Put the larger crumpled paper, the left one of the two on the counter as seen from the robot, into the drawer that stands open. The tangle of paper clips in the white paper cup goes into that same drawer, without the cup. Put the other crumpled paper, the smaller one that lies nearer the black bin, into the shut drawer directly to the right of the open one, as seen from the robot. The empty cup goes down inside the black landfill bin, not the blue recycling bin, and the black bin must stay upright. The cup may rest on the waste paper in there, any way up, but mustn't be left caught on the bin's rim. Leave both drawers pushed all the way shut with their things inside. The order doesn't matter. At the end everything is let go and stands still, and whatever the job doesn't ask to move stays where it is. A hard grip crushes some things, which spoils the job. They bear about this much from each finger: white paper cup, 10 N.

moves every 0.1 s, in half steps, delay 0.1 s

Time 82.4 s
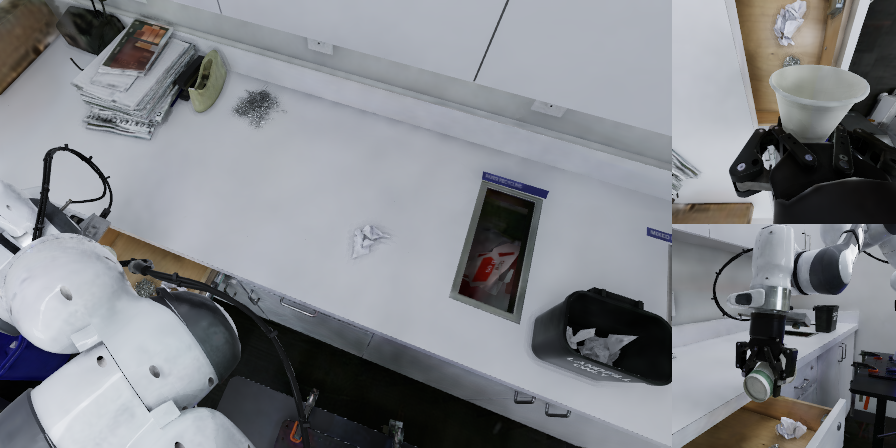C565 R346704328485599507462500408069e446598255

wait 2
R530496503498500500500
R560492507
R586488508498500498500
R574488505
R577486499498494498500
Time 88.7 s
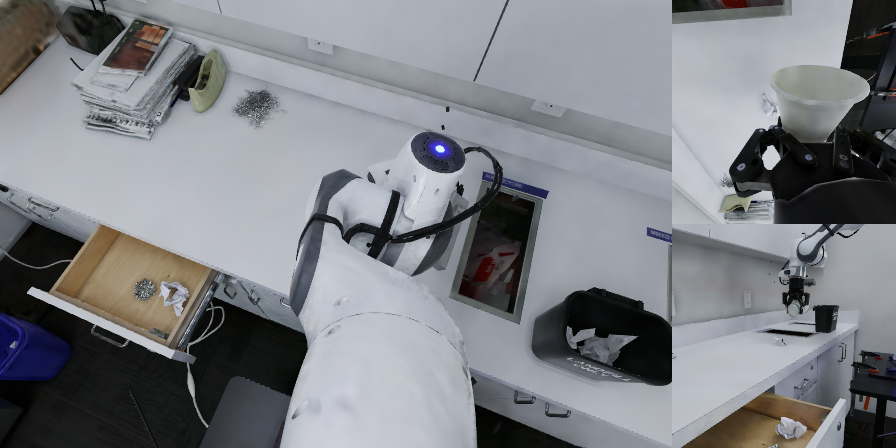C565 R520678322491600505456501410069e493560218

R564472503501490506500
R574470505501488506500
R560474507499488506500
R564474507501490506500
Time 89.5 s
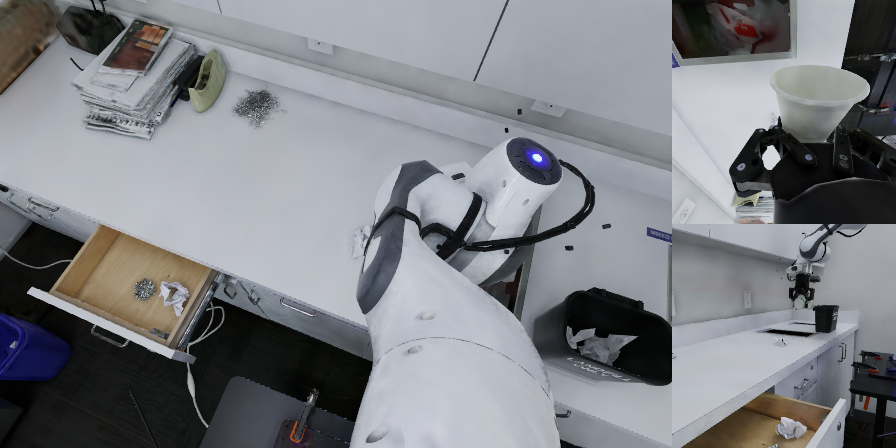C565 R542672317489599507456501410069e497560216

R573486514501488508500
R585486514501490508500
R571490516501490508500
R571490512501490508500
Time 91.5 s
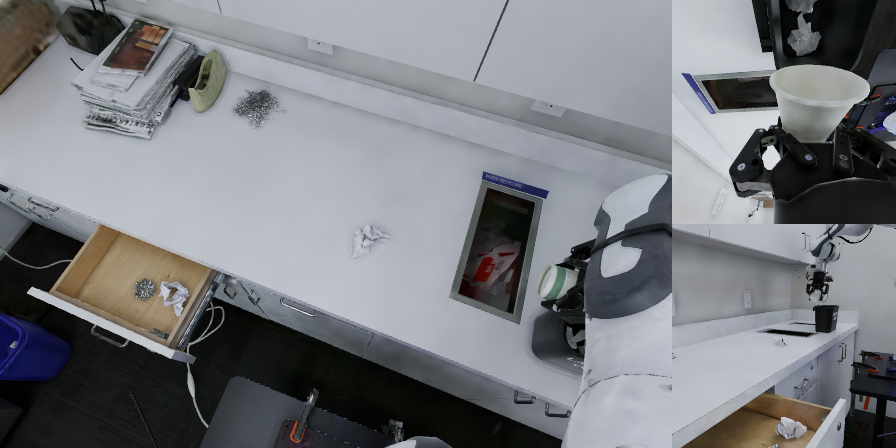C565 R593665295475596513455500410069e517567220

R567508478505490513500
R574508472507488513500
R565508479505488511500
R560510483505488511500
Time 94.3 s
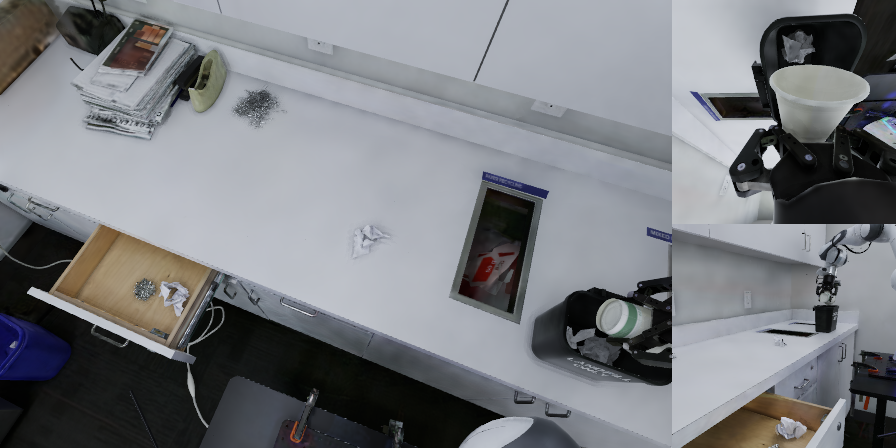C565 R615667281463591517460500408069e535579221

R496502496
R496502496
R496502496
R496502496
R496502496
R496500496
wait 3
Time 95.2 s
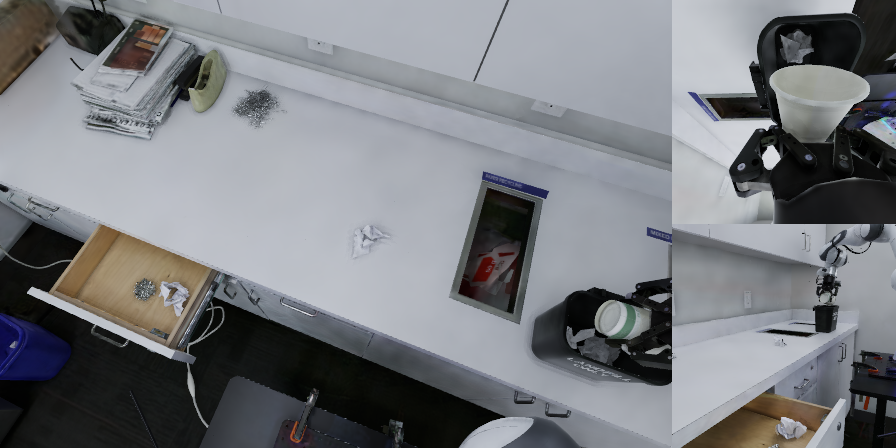C565 R615667281462591516460500408069e535579221

hold
hold
hold
hold
hold
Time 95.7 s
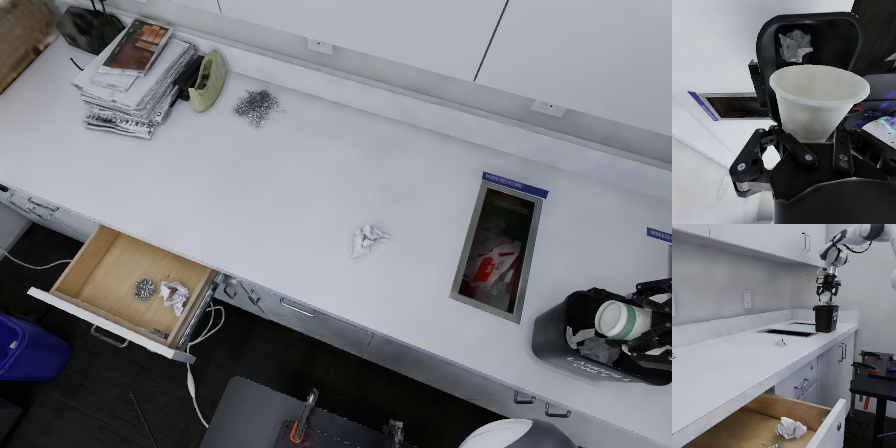C565 R614666281463591516460500408069e535578221

R504502502
R504502502
R498518502507496513500
R494536501513492528500
R494558501518492540500
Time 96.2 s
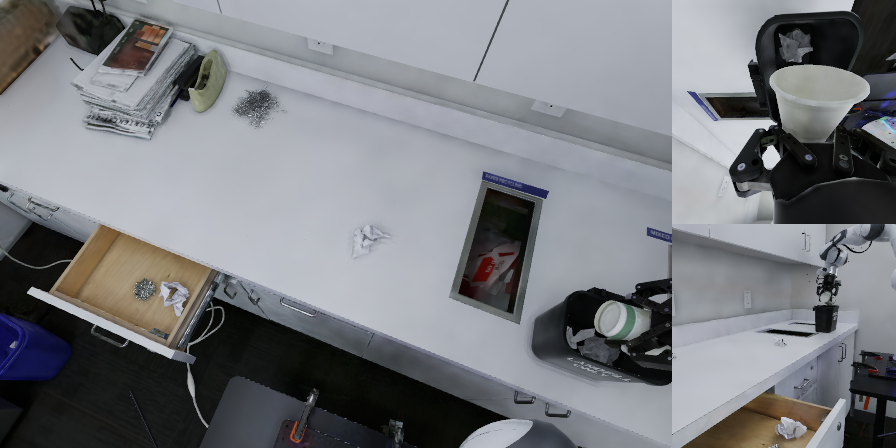C565 R613668280460590516460499408069e537580221

R503574506523494547500
R513570512520496539500
R516558516517496528500
R514536518514494518500
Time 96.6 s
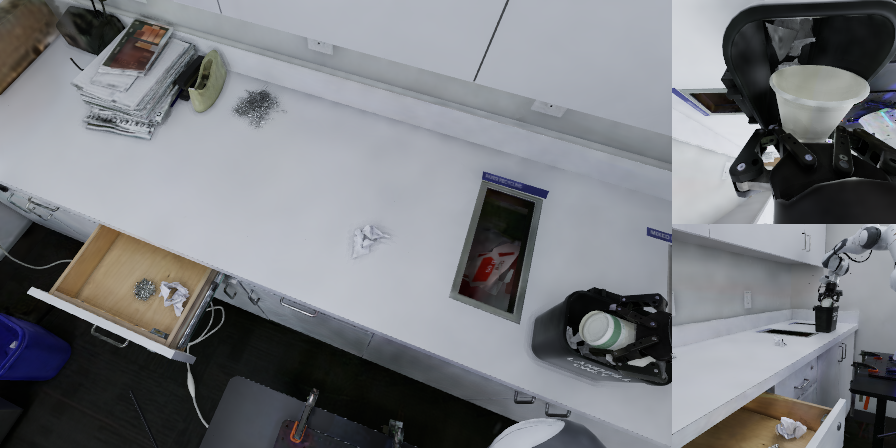C565 R612677278445581521461497408069e544587220

R510514519511494509500
R508498519509494507500
R506494515509494505500
R505494511507496505508
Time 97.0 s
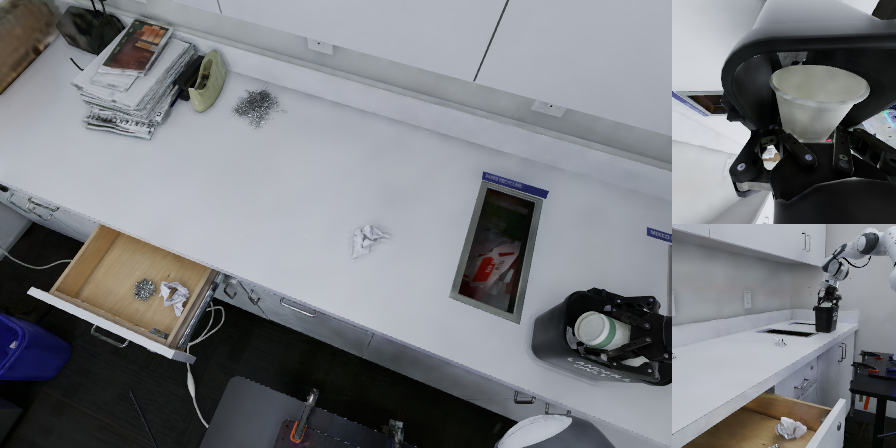C565 R613681280442579522461498408069e548592221

R505496509507496505508
R503492508507496507506
R505490507507496505500
R512464503499498488500
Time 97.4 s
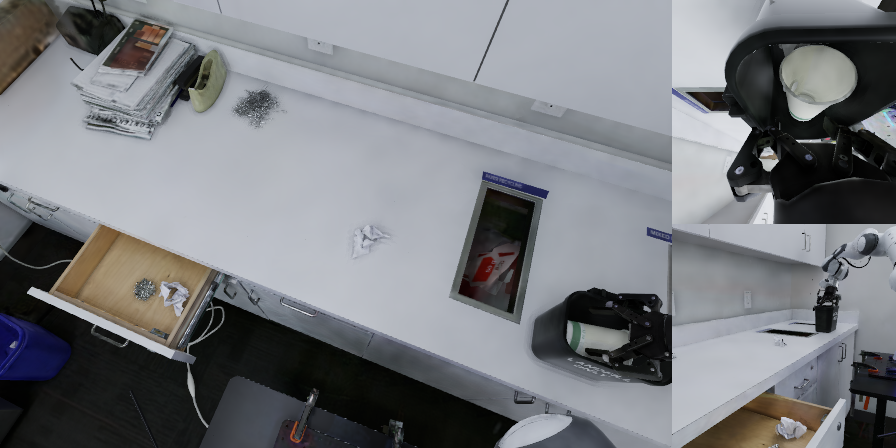C565 R612680280441577523462499407077e548592221

R516436502491498471500
R516410500485498458500
R511394495480498447500
R499418492482500460500
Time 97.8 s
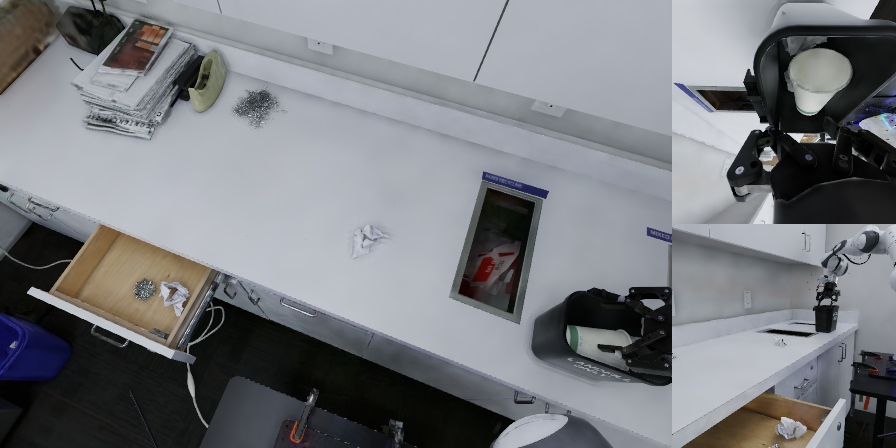C565 R616673282449584521464501407077e545589221

R489450487487502474500
R490484481491504487500
R496508479493506493500
R500514482493506495500
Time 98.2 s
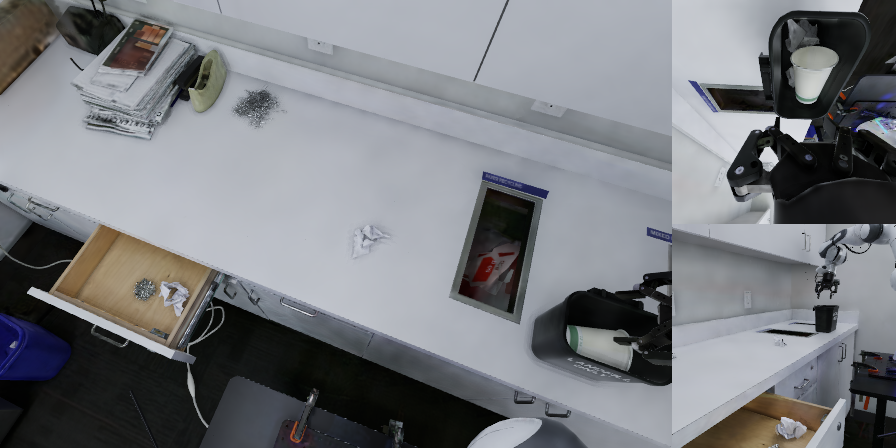C565 R615664282459590517465501406077e537580221

R501510488495504493500
R499500494495504493500
R496492498
R496488500
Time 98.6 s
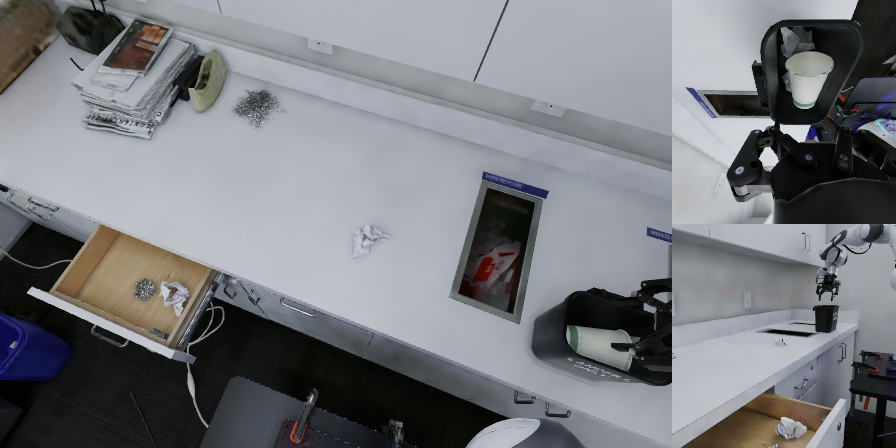C565 R616666280461591515463500407077e537580221

R498492500
hold
R502504498
R502506500
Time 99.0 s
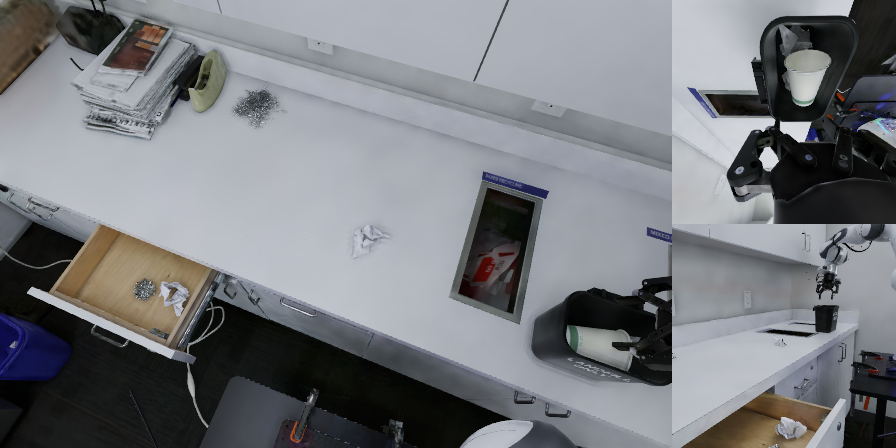C565 R615664280463592515463500407077e535578221

R502504500
R504502502
R504502502
R504502502
R504502502
R504502502
R504502502
R504502502
R504502502
R504500502
R504500502
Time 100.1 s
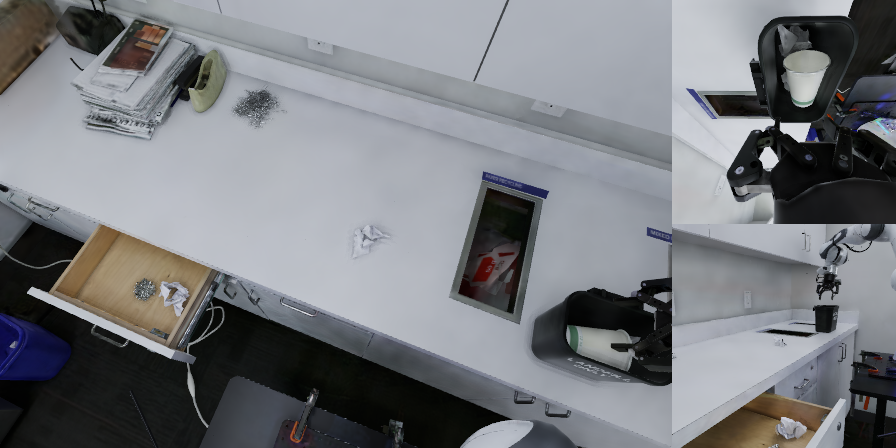C565 R615665280463592515463500407077e535578221

R504498502
R504498502
hold
hold
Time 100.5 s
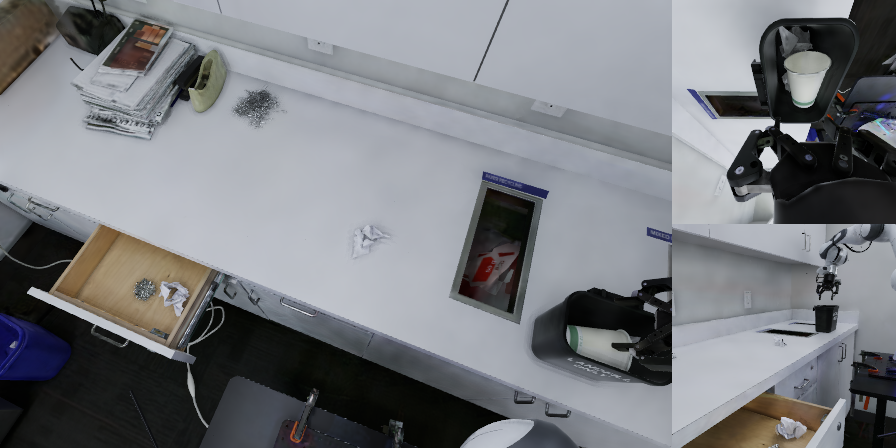C565 R615665280463592515463500407077e535578221

hold
hold
hold
R474502519498506498460
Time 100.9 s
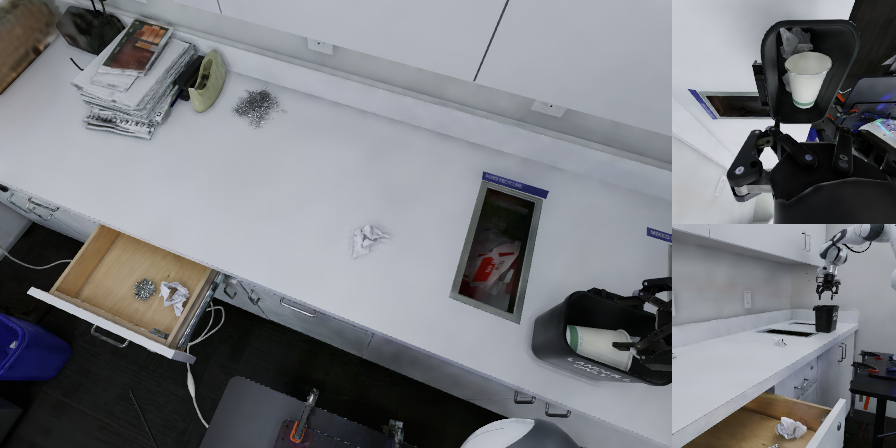C565 R616665280463592515463500407077e535578221

R453506539495512493460
R431510554491518489460
R432508545491516489460
R423504541491518487460
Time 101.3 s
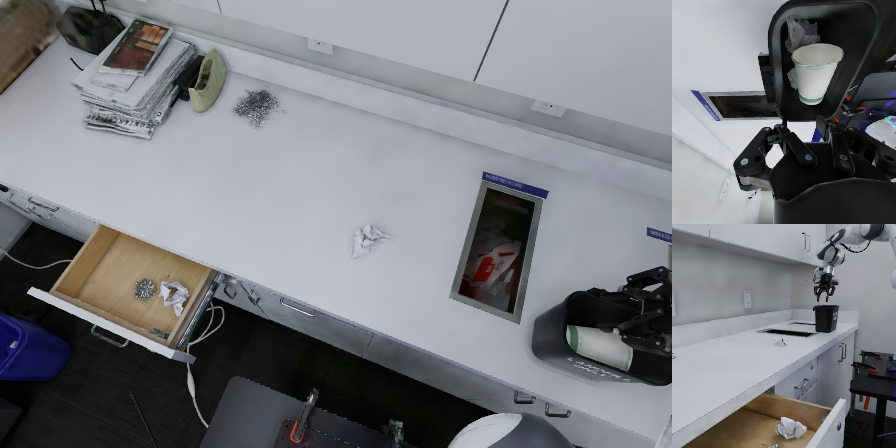C565 R612667287465593515459499409051e533577222

R421504535490522485460
R415506537490524485463
R425504524489520487472
R423506525489520487482
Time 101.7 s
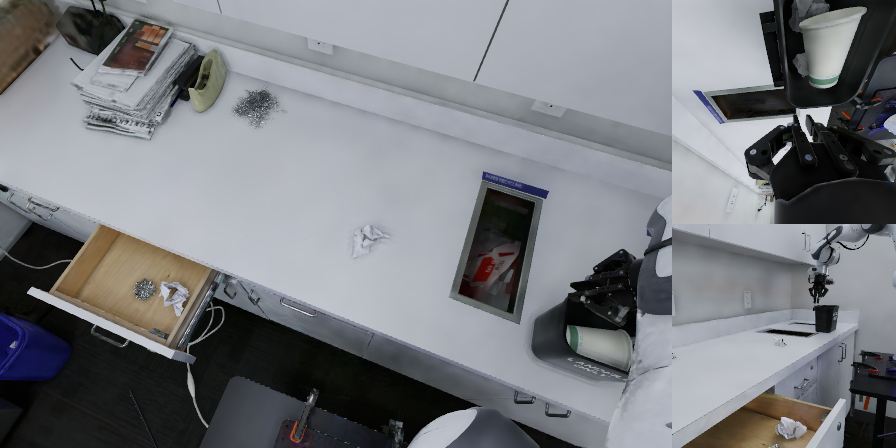C565 R603668296472595514451498413014e526573223

R422506529490522485491
R417510537490524483500
R431506526492520485500
R427506524491520487500
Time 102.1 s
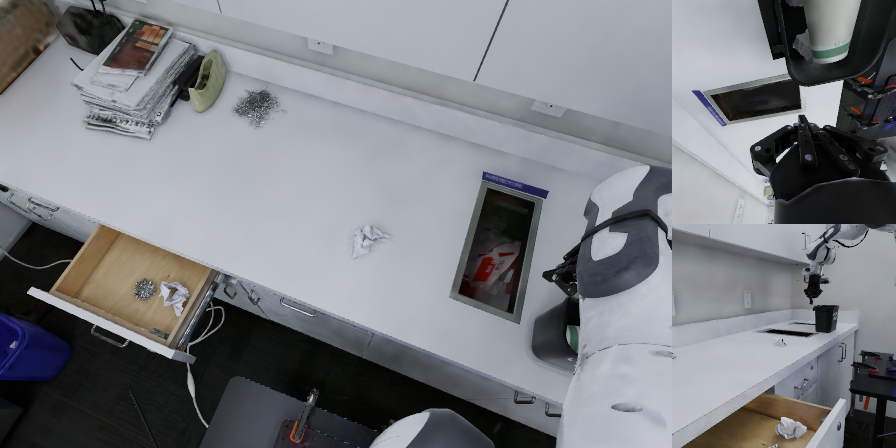C565 R594669304479597511444497417000e520569224

R425506524491524487500
R420510527490526485500
R433506518491520487500
R427508518493520487500
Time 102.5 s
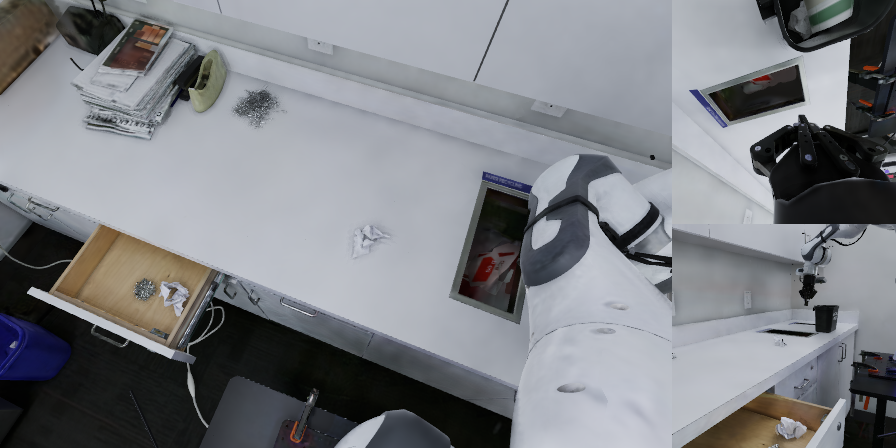C565 R584671311485598509436497423000e514567225

R424508515493522487500
R415510518493524487500
R433506508495518489500
R427508506495518489500
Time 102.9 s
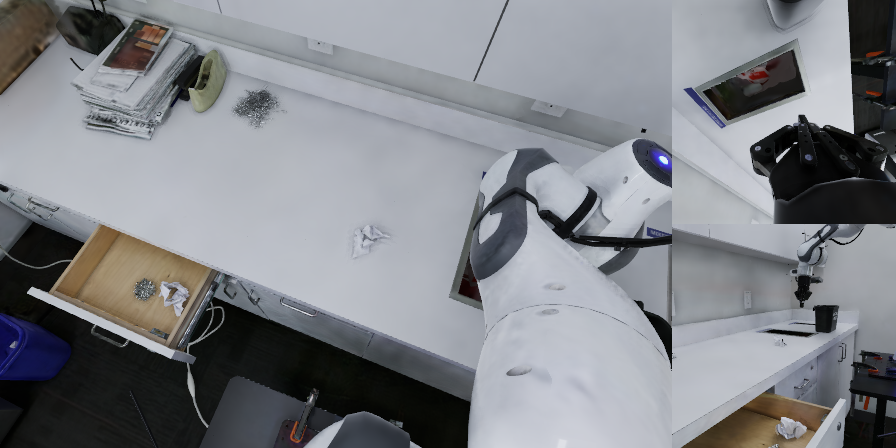C565 R574673317490599506430497429000e510566225

R425508503495520491500
R415512506495522489500
R430508500497518492500
R426508497497518492500
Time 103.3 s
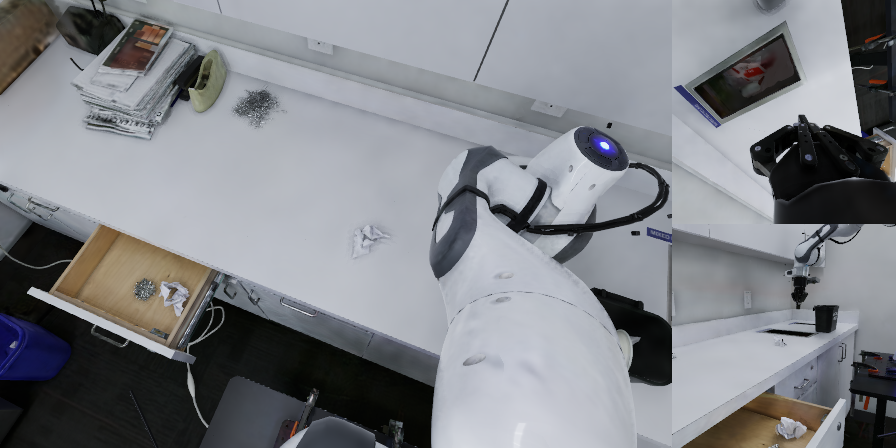C565 R563675321493600504424497435000e507565226

R422508493499520494500
R412512494499522494500
R427508490499516494500
R423508489499516494500
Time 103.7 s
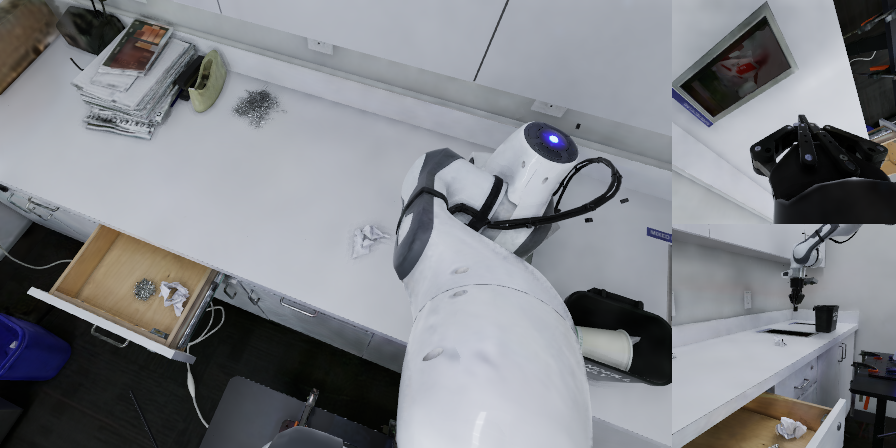C565 R552677324494600503419497441000e503564226

R421510487501518494500
R411512488501520494500
R427510486501518494500
R423510485499518494500
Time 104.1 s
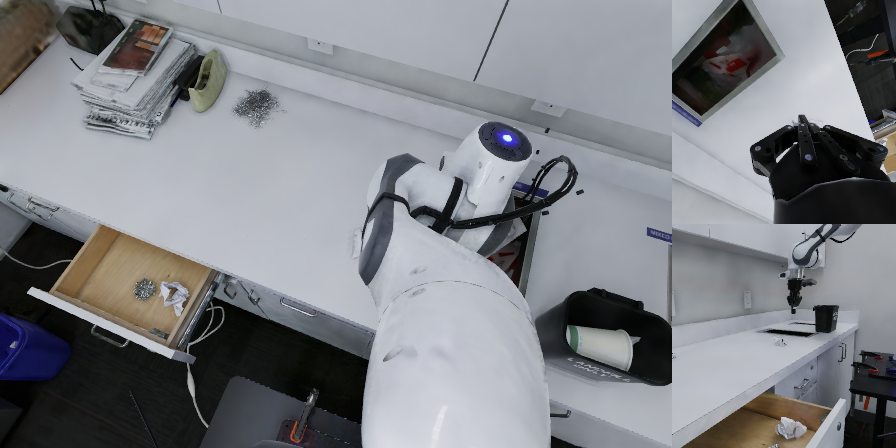C565 R540679326495600503415497447000e500563225

R421510485501518494500
R413512488501520494500
R429508486501516494500
R427508486501516494500
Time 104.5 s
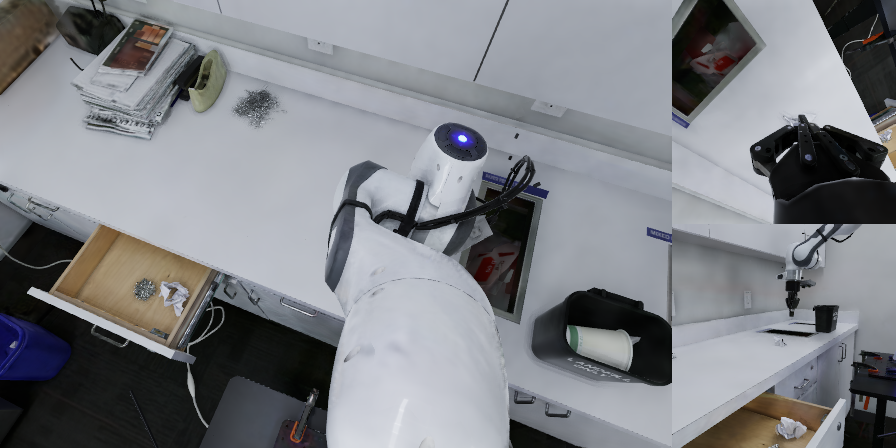C565 R528682327495600502412497453000e497562225

R425510485501518494500
R415512486501520494500
R429510486500518496500
R427510486500518496500
